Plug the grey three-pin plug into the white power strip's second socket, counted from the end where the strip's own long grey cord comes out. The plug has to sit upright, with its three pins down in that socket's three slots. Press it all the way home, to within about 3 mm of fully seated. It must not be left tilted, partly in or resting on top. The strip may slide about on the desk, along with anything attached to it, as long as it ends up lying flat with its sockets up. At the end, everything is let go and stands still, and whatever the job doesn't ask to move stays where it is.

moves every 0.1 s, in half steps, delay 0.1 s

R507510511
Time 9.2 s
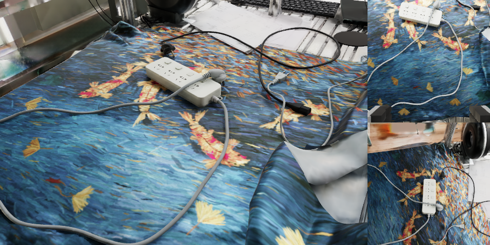C541 R461529344500600501584501445079e399444248

R516522522500504500500
R526538539500506500500
R533546548500506500500
R530540545500506500500
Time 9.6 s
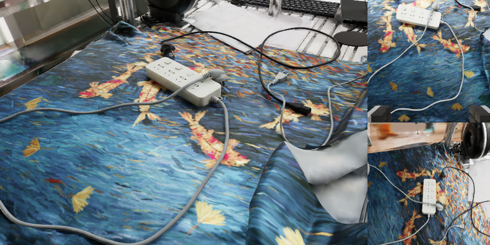C541 R465534349500600501582501443078e403441255

R530540543500508500500
R530540545500510500500
R533548550498510500500
R521532532
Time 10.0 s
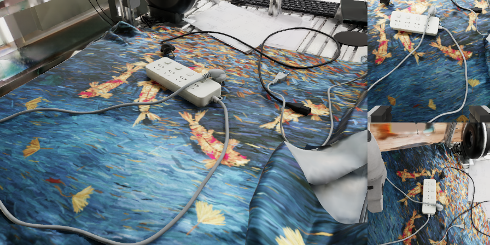C541 R471543358500600501578501438078e412438268

R521528530500506500500
R525532533500510498500
R533550548500510500500
R523538535
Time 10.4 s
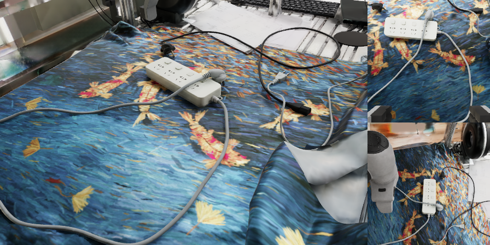C541 R475548364500600501575501434078e418437278

R521528530500508500500
R523530533500512500500
R531552547500512500500
R523540535
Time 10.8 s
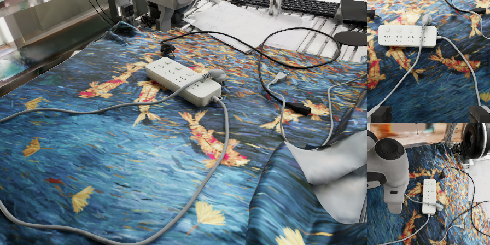C541 R480557372499600500570501428078e427439290

R521530530500506498500
R521530532500508498500
R531552545498510500500
R521542532498506500500
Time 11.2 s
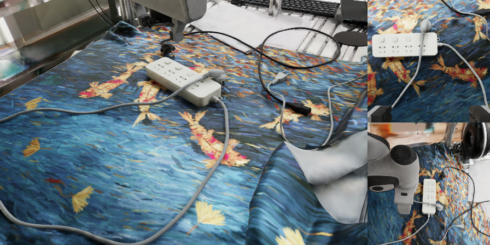C541 R485565379500600501565501424078e434443299

R521530530500506500500
R523530533500510498500
R530550543500510500500
R530556543498508500500
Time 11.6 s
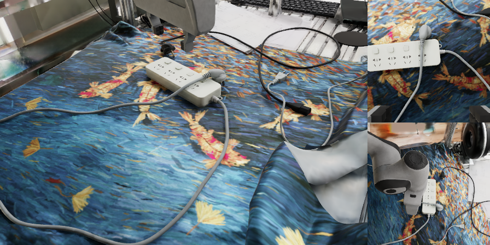C541 R490573386500600500560500420078e440448309

R525538535500506500500
R519526528500506500500
R510518515
R509518513
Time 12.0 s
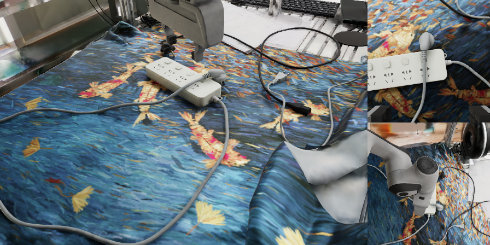C541 R494581393500600500557500418078e446455317

R509514513
R510518515500502500500
R509518513
R507512511
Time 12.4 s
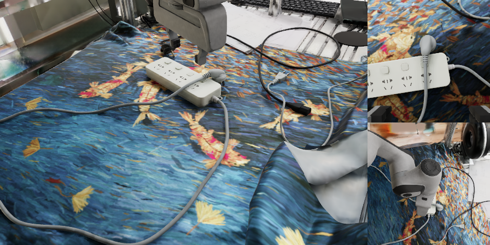C541 R496584395499600500556500417078e447458320

R505510511
R505512509
R507514509
R505510507
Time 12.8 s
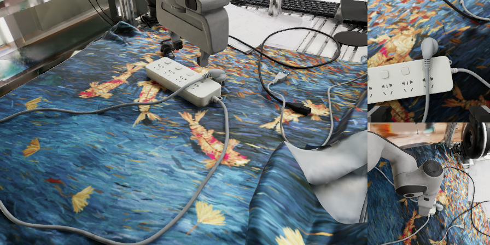C541 R497586397499600500556500417078e449459321

R504504504
hold
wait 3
R511508511498502498460
R522512522496502496460
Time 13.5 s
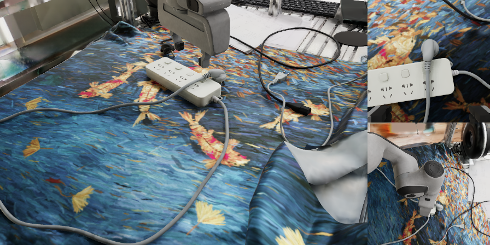C541 R498587398500600500555500417071e449461323

R537522536493502491476
R546530541489502489500
R529520527493500493511
R524522521493502493500
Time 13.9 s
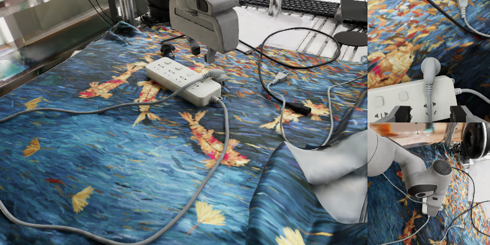C541 R505591404505600495554493416040e451468329

R527522515491502489500
R524524517491500491500
R515530514493502493500
R512522503495502493500
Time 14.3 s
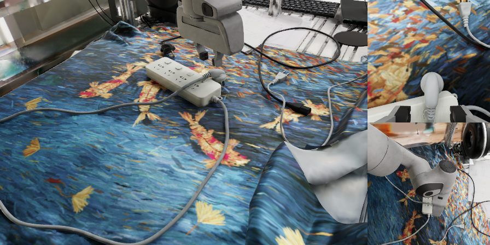C541 R509596408511599490553486416040e451475335

R514520501495502493500
R506514503
R506512501498500498500
R506510499
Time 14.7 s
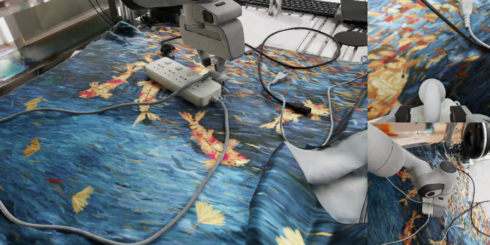C541 R510600408513598488552482416040e451478337

R504516498496500498500
R504516500
R504514498
R504512498
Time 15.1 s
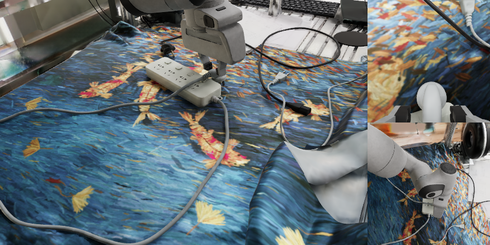C541 R511603408514598486552480417040e451480338

R504508498
R502504500
hold
hold
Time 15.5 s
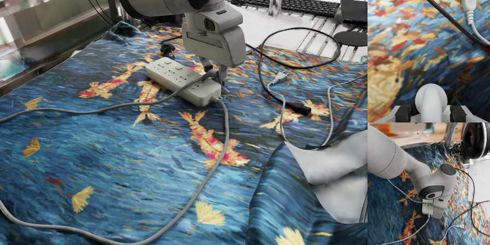C541 R511604408515598486551480417040e451481339

hold
R500500500500500498460
R500500500500500498460
R500500498500500500477
R500500498500500500481
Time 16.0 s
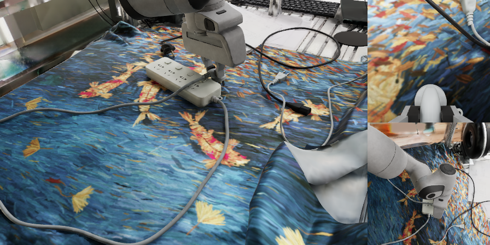C541 R512604408515598486551480417020e451481339

R500500498500500500481
R500500498500500500481
R498484500
R498466500
R482438498504494504490
R466422495505490509490
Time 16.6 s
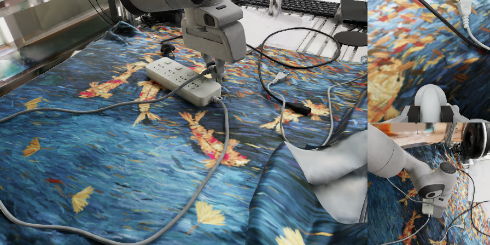C541 R511600408515598487552481417020e451478337

R443444490509486513490
R435476487509484513490
R451502491507490509490
R462506494507492509490
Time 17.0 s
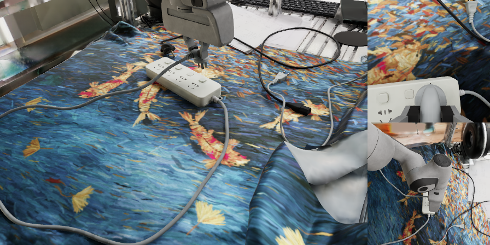C541 R500591406508599493561489422020e448468330

R468500497507490509490
R464502496507490509490
R478502498504494504490
R484502500502496504490
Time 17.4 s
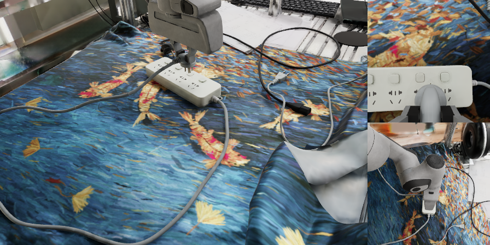C541 R494592405504600497567495426020e448465328

R486504499502496504490
R484506498
R486506501504498502490
R490502501
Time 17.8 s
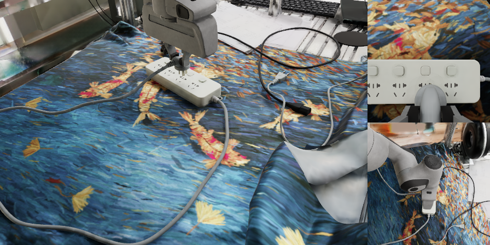C541 R491593404501600498568497427020e448465328

R492506499
R494508499
R494508503
R496506504
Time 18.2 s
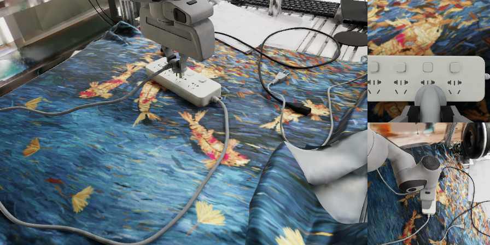C541 R489595404501600499569499427020e448465328

R498502504
hold
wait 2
R502500504506500503490
R502502504510502503490
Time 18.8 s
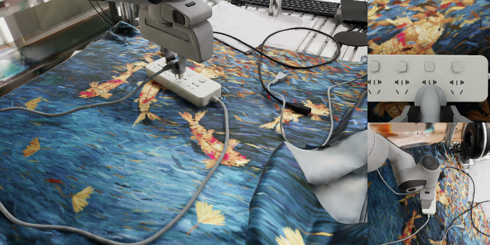C541 R489595404501600500569499427020e449466328

R502508500508502503490
R500514498
R498514504
R500514504
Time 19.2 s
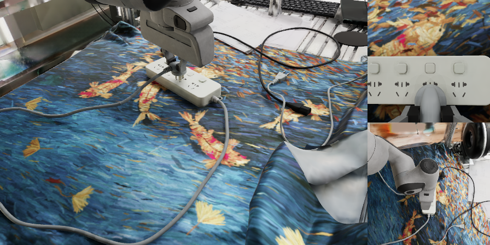C541 R489597404499600503568503427020e450466328

R502510500
R502512500
R502514500
R502514502
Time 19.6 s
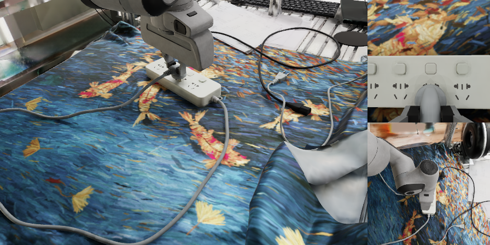C541 R489599404499600503568503427020e451468329

R502512502
R502510502
R502512500
R500514500
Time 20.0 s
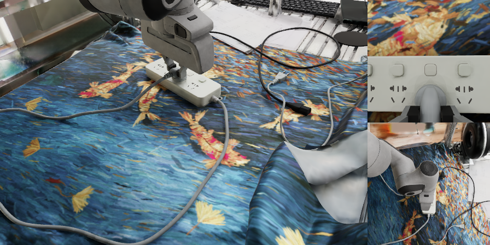C541 R489601404499600503568503427020e451469330

R502514500
R502512502
R500500500
hold
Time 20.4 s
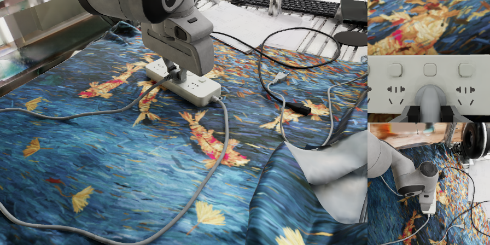C541 R489602404499600504568503427020e451469330

hold
hold
R500500500500500500524
R500500500500500500524
R500500500500500500523
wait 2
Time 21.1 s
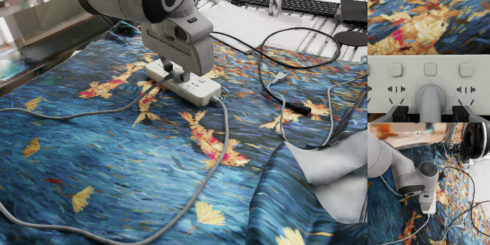C541 R489602404499600504568503427044e451469330

hold
hold
hold
hold
R500486500500500500535
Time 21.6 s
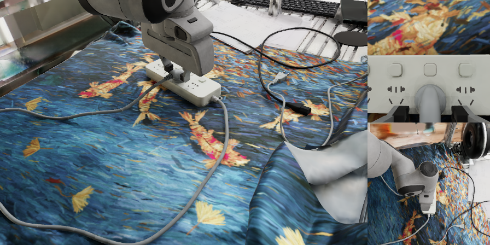C541 R489602404499600504568503427043e451469330

R498472498500500500535
R491442491500500500522
R486424484
R478426480
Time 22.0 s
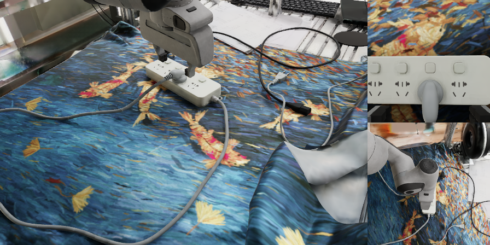C541 R488594404500600504568503427079e449465327

R474440477
R478464480
R484476484
R493490493
